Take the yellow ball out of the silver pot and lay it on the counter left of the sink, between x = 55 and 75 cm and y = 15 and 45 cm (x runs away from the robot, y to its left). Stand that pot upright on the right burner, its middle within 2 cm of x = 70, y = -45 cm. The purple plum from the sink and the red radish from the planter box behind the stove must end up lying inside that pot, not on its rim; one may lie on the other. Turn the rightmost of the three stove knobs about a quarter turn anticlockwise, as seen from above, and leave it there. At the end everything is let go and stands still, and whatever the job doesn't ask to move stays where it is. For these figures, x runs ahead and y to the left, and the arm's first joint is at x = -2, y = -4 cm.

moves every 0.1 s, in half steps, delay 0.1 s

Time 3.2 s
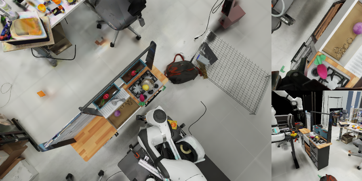C580 R517781250485599494403486518090e571664155

R512540575500520494500
R513542578500520494500
R514544582500522494500
R516548591500526492500
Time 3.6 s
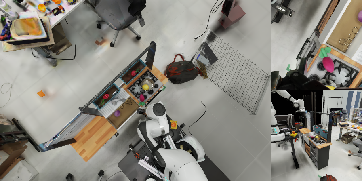C580 R519787259486599496405488527090e567665165

R513540576500520492500
R513544578498520491500
R512546582498522491500
R513550592500524492500
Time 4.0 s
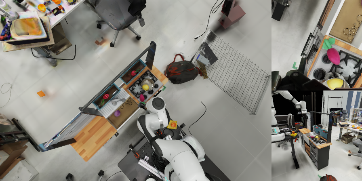C580 R521794269489599497407491537090e563669174

R513542578500520494500
R514546580500520494500
R513548584500522494500
R515552593500524492500
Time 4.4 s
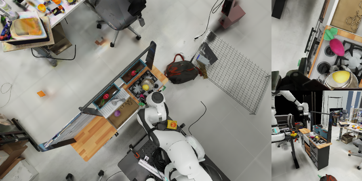C580 R523801278491600498411493545090e560673183

R511542577500520494500
R512546580500520492500
R513548584500522492500
R515552593500524492500
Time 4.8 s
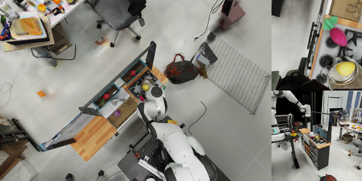C580 R525807288493600498416495554090e557679192

R512544580500520494500
R512548582500520494500
R514550582500520494500
R513552586500522494500
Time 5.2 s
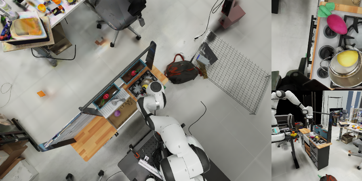C580 R527814298495600500421496562090e554686200

R512544575500518494500
R509542568497518495500
R507536560497516495500
R507530553497514495500
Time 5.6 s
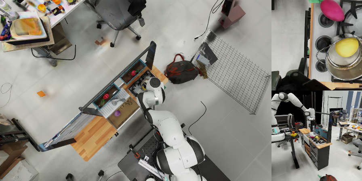C580 R529821309498600501427497568090e552695207

R506524547497514497500
R505520538495512497500
R504516532494510498500
R503512530496510499500
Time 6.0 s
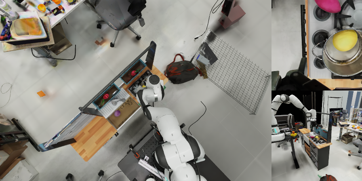C580 R529824313499600501430498571090e551700211

R504512526496508499500
R504512524496508499500
R503512521496508499500
R501508519496508499500
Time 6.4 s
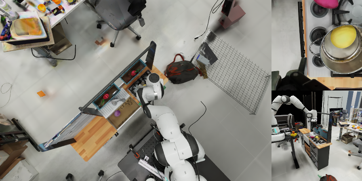C580 R530826316500600502431499572090e550703213

R501506513496508499500
R500502508496506499500
R500500506496504499500
R501500504496504499500
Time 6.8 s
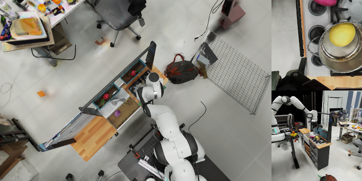C580 R530827318500600502432499573090e550705214

R501498504496504499500
R501500504
hold
hold
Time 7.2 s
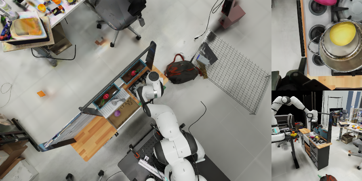C580 R530827318500600500433500574090e550706214

hold
hold
hold
hold
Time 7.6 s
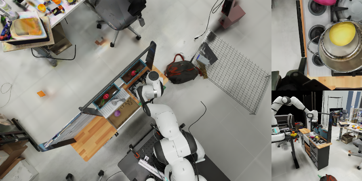C580 R530827319500600500433500575090e550707215

hold
R496502515500492500500
R493504535500484500500
R490510562500472500480
R489516584500462500480
R496548571500470500483
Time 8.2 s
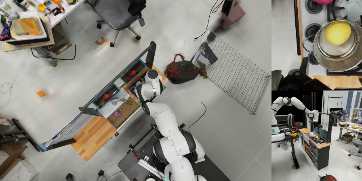C580 R528827322500600500429500570082e550710216

R501578554500478500493
R504594532500486500500
R505602520500490500500
R502600517501492502500
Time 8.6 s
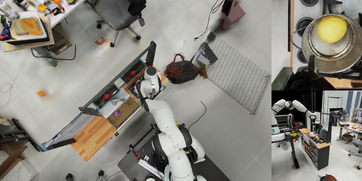C580 R528836328501600498424502564070e550722221

R501590521503494503500
R500584523505494503500
R500578523505494503500
R500568523507494504500
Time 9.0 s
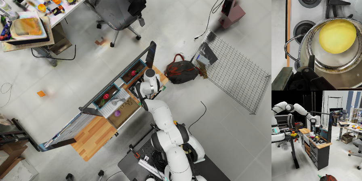C580 R528850327502600497423503564070e549732223

R500548523507494504500
R496536514505496505500
R492524506505496505500
R489520501505496505500
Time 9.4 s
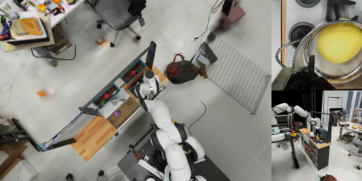C580 R528858327502600498423503563070e549739224

R490516499505496505500
R491516496505496503500
R494516492503498503500
R495516488
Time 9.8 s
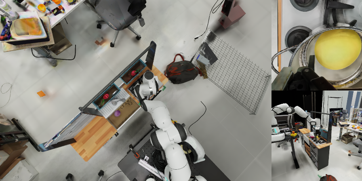C580 R526860327501600498422502563070e549740224

R493516488
R494514490
R496510493
R497506495
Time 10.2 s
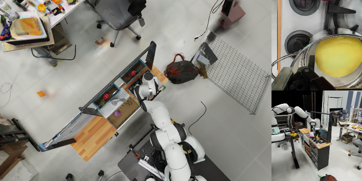C580 R525862325501600498422502563070e548740224

R499502498
hold
hold
R501502496
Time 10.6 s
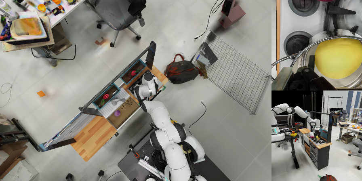C580 R525862326501600499422502562070e548740224

R502498494
R503494497
R503492497499498502460
R501492496499498502460
